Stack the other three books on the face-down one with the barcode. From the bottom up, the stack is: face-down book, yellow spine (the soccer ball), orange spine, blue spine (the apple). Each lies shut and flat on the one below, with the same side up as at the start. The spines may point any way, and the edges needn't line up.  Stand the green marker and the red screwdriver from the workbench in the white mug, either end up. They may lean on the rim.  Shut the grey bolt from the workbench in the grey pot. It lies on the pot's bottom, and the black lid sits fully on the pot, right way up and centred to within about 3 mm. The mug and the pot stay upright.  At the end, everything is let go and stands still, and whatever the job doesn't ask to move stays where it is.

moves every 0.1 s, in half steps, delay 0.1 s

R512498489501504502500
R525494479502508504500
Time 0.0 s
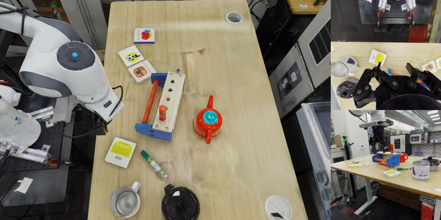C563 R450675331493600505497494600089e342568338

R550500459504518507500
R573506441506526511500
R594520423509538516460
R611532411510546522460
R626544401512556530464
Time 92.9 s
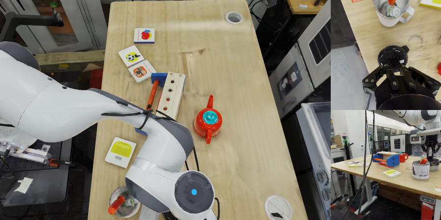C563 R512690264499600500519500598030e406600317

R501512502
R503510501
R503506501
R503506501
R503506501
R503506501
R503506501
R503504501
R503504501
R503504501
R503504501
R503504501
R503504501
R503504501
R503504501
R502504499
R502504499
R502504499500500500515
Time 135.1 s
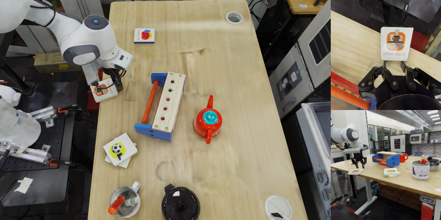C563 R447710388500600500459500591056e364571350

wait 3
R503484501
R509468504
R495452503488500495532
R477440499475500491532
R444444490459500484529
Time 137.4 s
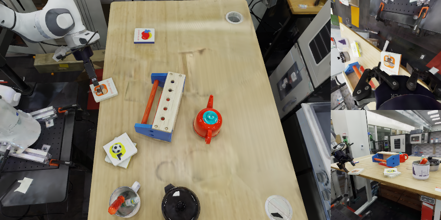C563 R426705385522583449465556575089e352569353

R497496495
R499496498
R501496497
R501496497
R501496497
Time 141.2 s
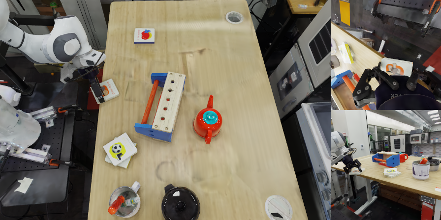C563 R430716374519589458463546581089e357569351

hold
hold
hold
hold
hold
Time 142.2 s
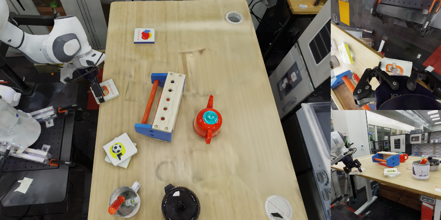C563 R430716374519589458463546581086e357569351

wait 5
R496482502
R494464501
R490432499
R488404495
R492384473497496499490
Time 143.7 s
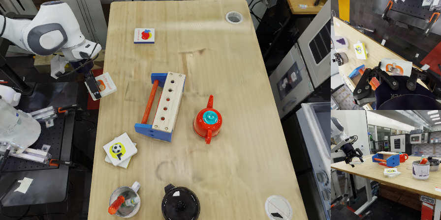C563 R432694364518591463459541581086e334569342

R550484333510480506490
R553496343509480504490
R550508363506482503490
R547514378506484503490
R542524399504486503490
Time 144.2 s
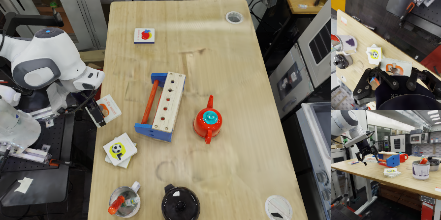C563 R440691336518594472450533580086e328570336

R540530412502490504490
R534526438497492504490
R528518459496494502490
R524510473494496501490
R521504479494498501490
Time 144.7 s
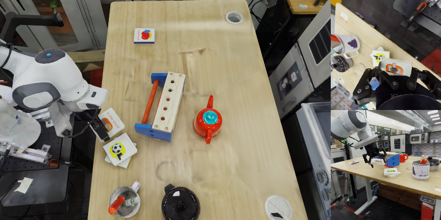C563 R443695326518596476446529579086e333569335

R518500479
R518500479
R515500482
R510502485
R505504493
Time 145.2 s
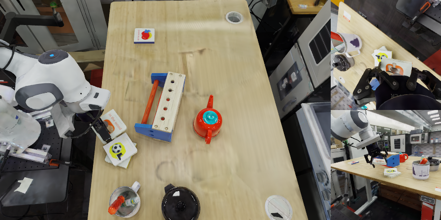C563 R445695324518595475445531577086e335569335

hold
hold
hold
R499498503
R499496503
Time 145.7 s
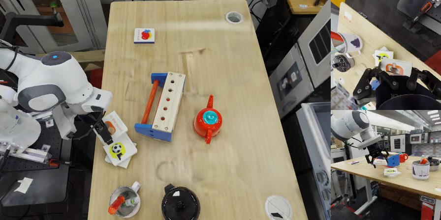C563 R446696323517595474445531577086e337569335

R497498504
R497498504
R497498504
R497498504
R496498502
R496498502
R496498502
R496498502
R496498502
R496500502
R496500502
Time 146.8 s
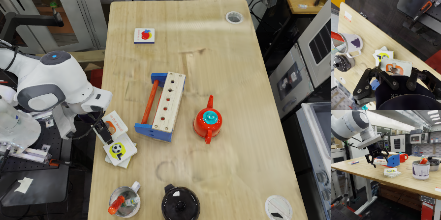C563 R446695323518595474445531578086e337569335

R496502502
hold
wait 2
R506500485
R510500469
R516506455
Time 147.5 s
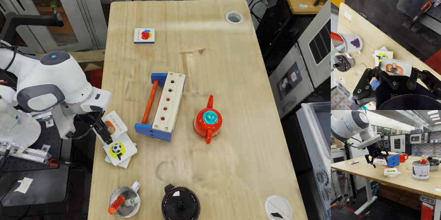C563 R446695323518595474445531578086e336569335

R522510444
R526522447
R526534456
R528542464
R526544469
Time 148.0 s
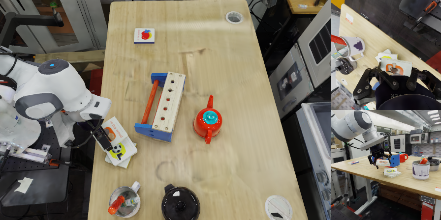C563 R447697317519595474446532578086e339569335

R526536472
R524530473
R525526475
R525524475
R521520477
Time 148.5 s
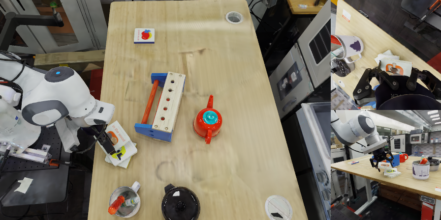C563 R448701315518595475445531577086e345568335

R520522475
R520522475
R520522475
R520518478
R519516480
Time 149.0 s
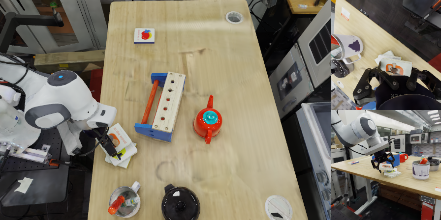C563 R449704314518595475444531577086e349568335

R517512481
R515510482
R515508482
R514508483
R512508484
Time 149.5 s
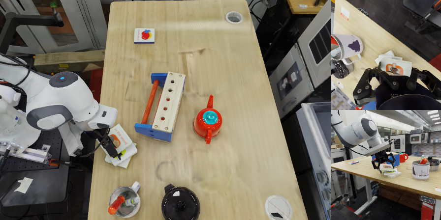C563 R450705313518595475445531577086e351568335

R509508491
R506506494
hold
hold
R498496501
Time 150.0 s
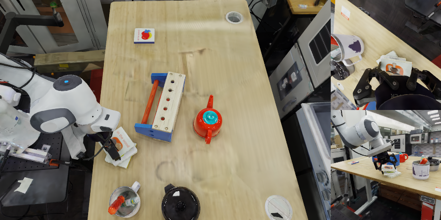C563 R452706311517595474445531577086e354569335

R497496504
R496496502
R496496502
R496496502
R496496502
R496496502
R496496502
R496496502
R496498502
R495500503
R495500503
R495502503
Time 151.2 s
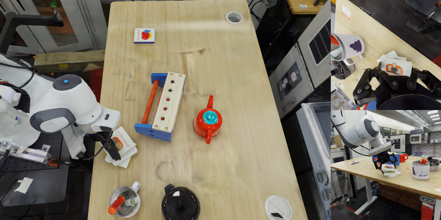C563 R452706311518595474445532577086e354569335

R496500502
hold
R498500501500498500514
hold
hold
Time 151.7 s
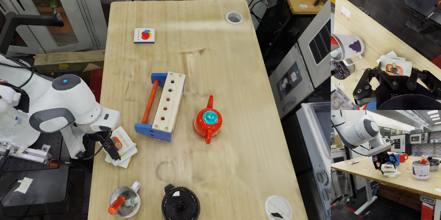C563 R451706311518595474445531577086e353569335

hold
hold
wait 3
R497484504
R495466507
R490440519
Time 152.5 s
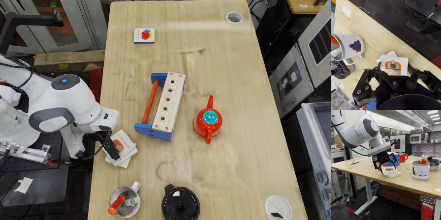C563 R451705312518595474445532577089e352568335

R482418530
R484416570503496505500
R487422608504490507500
R494442647504484511500
R502462668505482513500
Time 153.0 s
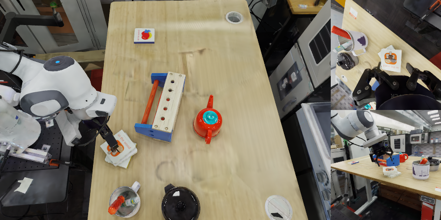C563 R451693320519595475442532575089e340568335

R509476678504478516477
R518484677504478516477
R524490676503476519481
R530498678503474519491
R535506679503472521500
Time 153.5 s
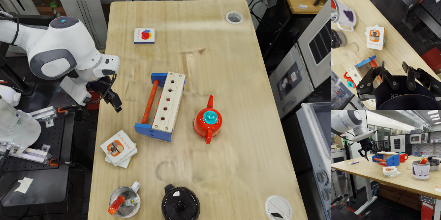C563 R452687352518596480429527566066e340568336

R536510681503472521500
R537514683503470521500
R539518686503470521500
R537520687503468521500
R536522690503468521500
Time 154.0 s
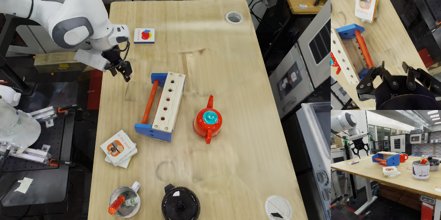C563 R456686381516598486417521552066e351568342

R537524692503468521500
R537526695504468520500
R535530696504468520500
R535534696504468520500
R534536698504468520500
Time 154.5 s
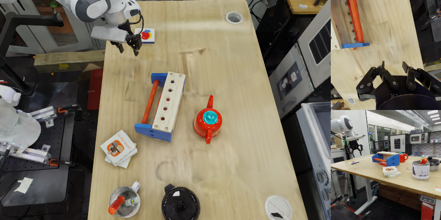C563 R462687416511599492406514532066e368573356

R534538698504470520500
R532542699506472519500
R531546697506472519500
R528550688505476518500
R528552679504478516500
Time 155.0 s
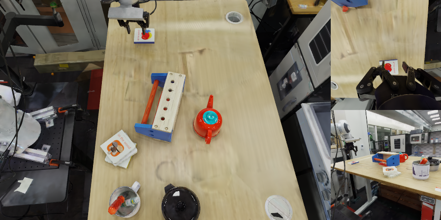C563 R468690447507600496401508513066e382583370

R524558658504482516500
R520562644503484514500
R517564621502486512500
R514564604502488512500
R507552574501492511500
